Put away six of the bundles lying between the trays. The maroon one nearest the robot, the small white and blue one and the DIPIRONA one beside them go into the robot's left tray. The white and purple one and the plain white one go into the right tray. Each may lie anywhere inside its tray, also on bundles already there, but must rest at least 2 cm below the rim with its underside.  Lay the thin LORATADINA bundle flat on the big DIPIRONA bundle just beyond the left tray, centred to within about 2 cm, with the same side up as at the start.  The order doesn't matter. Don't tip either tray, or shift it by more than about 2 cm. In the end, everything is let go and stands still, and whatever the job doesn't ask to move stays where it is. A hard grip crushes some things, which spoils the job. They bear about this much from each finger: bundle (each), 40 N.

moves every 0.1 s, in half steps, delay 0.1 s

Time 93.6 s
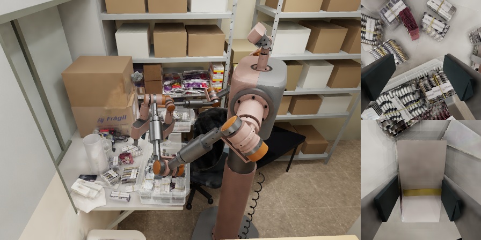C535 R475748538482598510550500587045e560686570 L446706490477597512547501588060e483678415

R500482500
R500462500
R498432501
R496408502
R487386512
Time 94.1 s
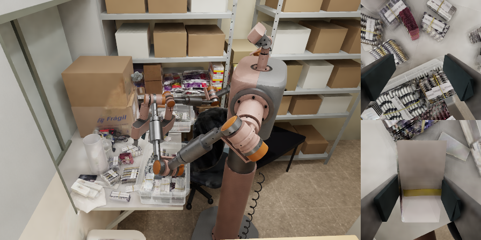C535 R475736538482598511550500587045e557683571 L446706490477597512547501588060e483678415

R481374523
R472398544501502502500
R466424559
R461456589500504500500
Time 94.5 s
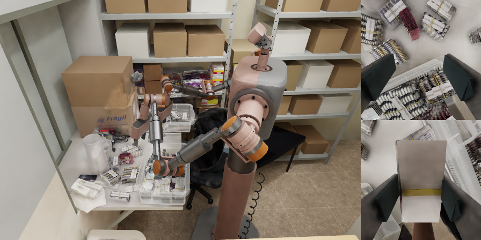C535 R471716545482598511550500587045e551675575 L446706490477597512547501588060e483678415

R457476612
R461486628500504500500
R464490634
R463498632500506500500
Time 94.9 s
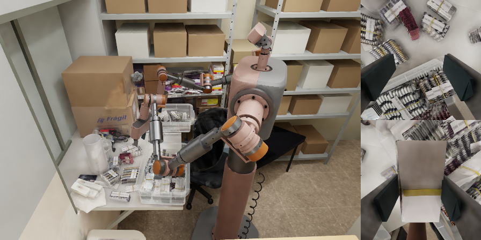C535 R463712568482598511551499586045e548669586 L446706490477597512547501588060e483678415

R462504630
R465528616e497484525
R466548602e498490512
R478572567
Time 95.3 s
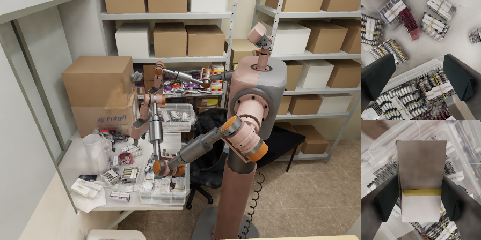C535 R455715593482598512552500585045e547664594 L446706490477597512547501588060e483678415

R487586542
R493574520
R499560507
R499542498
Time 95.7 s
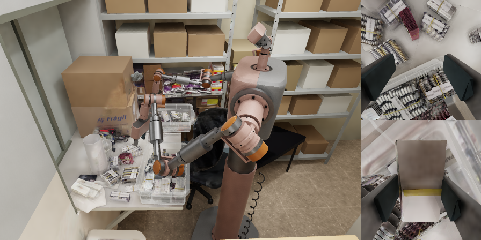C535 R452732602483598511554500584045e547665594 L446706490477597512547501588060e483678415

R499528498
R499514498500500500516
R500504500500500500516
hold
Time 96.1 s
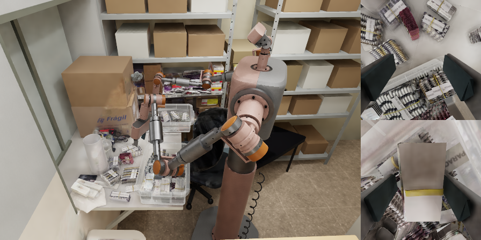C535 R452735601483598511554500584059e547665593 L446706490477597512547501588060e483678415

hold
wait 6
R501480497
R504460498
R504444490501496502500
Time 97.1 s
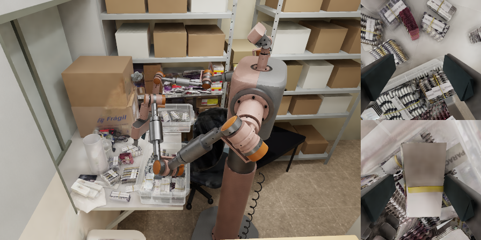C535 R452732601483598511553500585061e547665593 L446706490477597512547501588060e483678415

R508434482500492500500
R508434460499468498500
R508438441501448497500
R507454426503436497500e497506477
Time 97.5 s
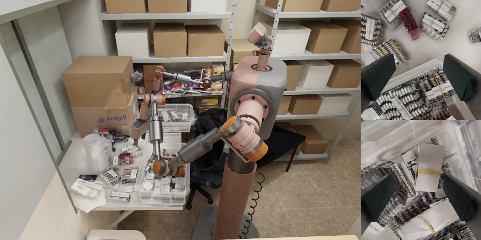C535 R454720595482598508537499593061e547665594 L446706490477597512547501588060e483678415

R506470418503428497500e495506467
R503480412501426497500
R502486415504424498500
R501490418506422500500
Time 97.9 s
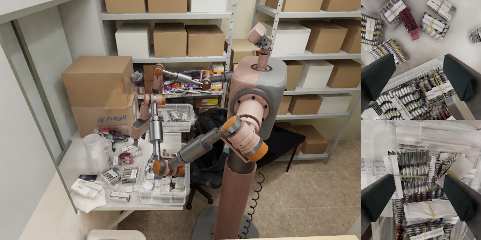C535 R455714578482598500481496598061e546665590 L446706490477597512547501588060e483678415

R500492420504422500500
R500500420504422500500
R500506420504422500500
R500520420504424500500
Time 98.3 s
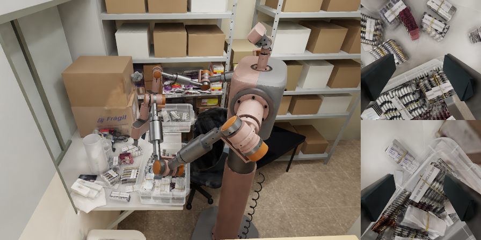C535 R456713558484598492422493563061e544663584 L446706490477597512547501588060e483678415

R501534424503426503500e495502455
R505558442503434503500e504516462
R507578458501440502500
R506570483501458502500
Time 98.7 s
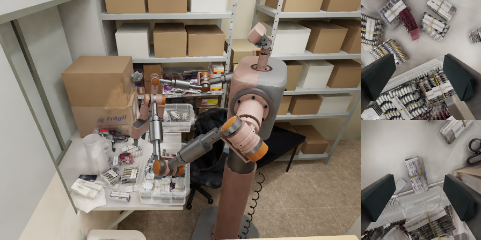C535 R456724546487598486401489513061e543664577 L446706490477597512547501588060e483678415

R505554496502478499500
R502528499502490499500
R502506499
hold
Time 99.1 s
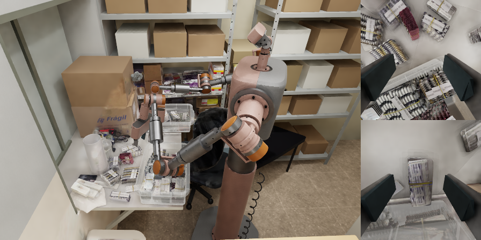C535 R457731546489598486401489503061e544666576 L446706490477597512547501588060e483678415

hold
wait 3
R497524499497500499500
R497548497
R498554494
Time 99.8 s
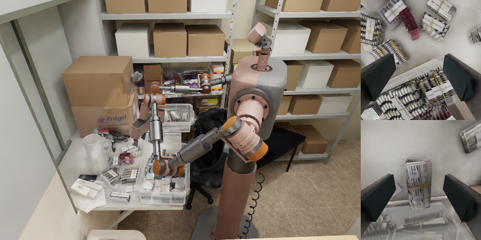C535 R456735545489598485401489504061e544666575 L446706490477597512547501588060e483678415

R497552493
R498540494
R500528496
R499512498500502500495
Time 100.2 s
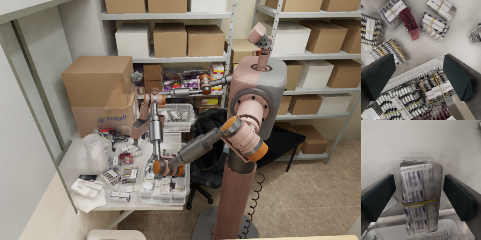C535 R455744544489598485401489504061e544666572 L446706490477597512547501588060e483678415

R499502498500502500495
R500500500500500500492
R502500499500500500492
R500500500500500500492
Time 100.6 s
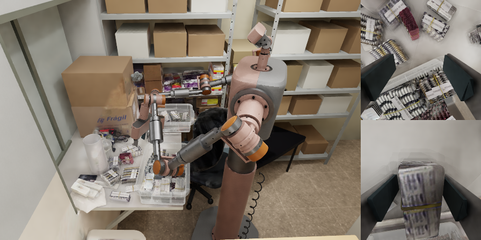C535 R455744544489598485401489504051e544666572 L446706490477597512547501588060e483678415

R500502500500500500492
R500500500500500500492
R500500500500500500492
R500500500500500500492
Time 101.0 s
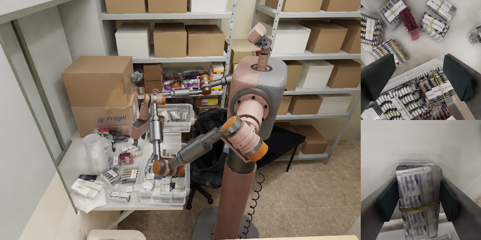C535 R455744544488598485401489505041e544666572 L446706490477597512547501588060e483678415

R500500500500500500492
R500500500500500500495
R500500500500500500495
R500500500500500500506
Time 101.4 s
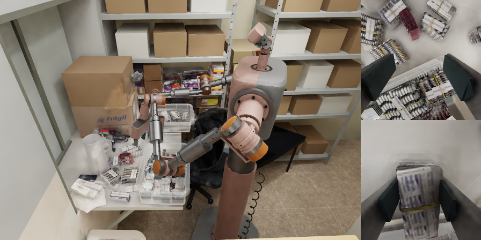C535 R455744544488598485401489505040e544666572 L446706490477597512547501588060e483678415

hold
hold
hold
R504486488
R506470478
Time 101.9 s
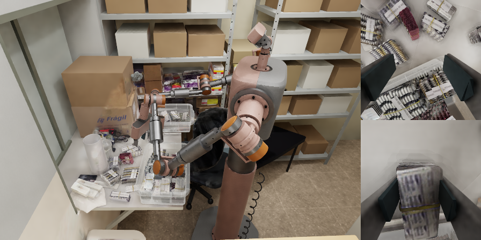C535 R455743543489598485401489505040e544666572 L446706490477597512547501588060e483678415

R511446463496502500500
R515428453494508500500
R513408458489522500500
R514394464485536500500
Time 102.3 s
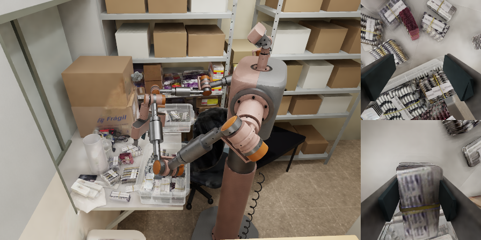C535 R458731535488598482401490512040e545667572 L446706490477597512547501588060e483678415

R508400499484542502500
R502406527483544505500
R495426562485550506500
R490442582487554505500
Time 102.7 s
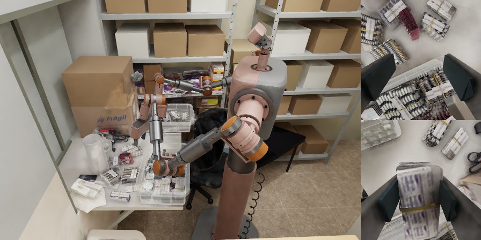C535 R459709539478594476413493549040e548671579 L446706490477597512547501588060e483678415

R491460594489558505500
R490470599491558506500
R492486603494560502500
R490496603497562497500
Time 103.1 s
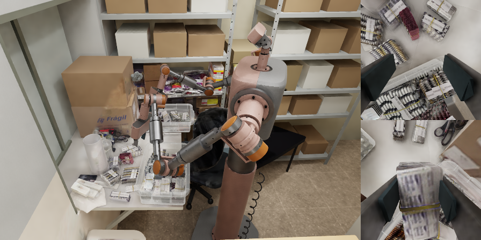C535 R457703559466592482445496583040e551674586 L446706490477597512547501588060e483678415

R486502605500560494500
R484504604499558492500
R480506605498556490500
R476508605499554487500
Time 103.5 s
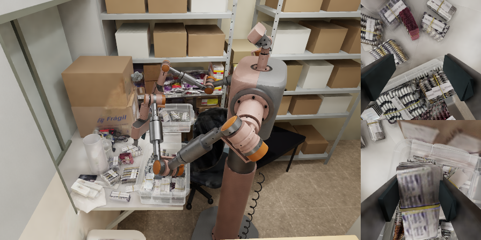C535 R454705581468595496486499599040e550671591 L446706490477597512547501588060e483678415

R473524599498550486500
R474540595497544486500
R482562568497530488500
R487574542497518493500
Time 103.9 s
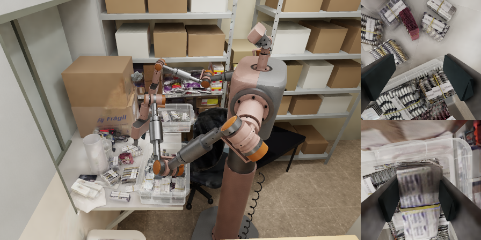C535 R449713601477597504518500598040e546662593 L446706490477597512547501588060e483678415

R493568520498510494500
R499556507
R497538499
R501528497
